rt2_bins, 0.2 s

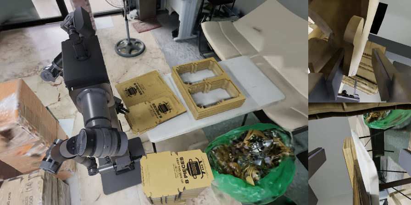R 142 -270 10, 99 3 -16, -16 15 -98, 80. L 148 79 56, 72 -66 -22, 34 5 94, 25. Camera 88 -731 1238, 19 57 -80, 95 -32 0

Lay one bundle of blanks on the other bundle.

0 128 128 128 128 128 128 0 130 128 133 123 155 127 136
